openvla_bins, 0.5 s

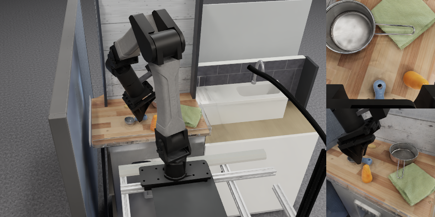R -91 26 1185, 37 63 68, 45 52 -73, 40. Camera 755, 1 -80 -60

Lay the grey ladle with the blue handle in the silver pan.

129 135 133 128 128 128 138
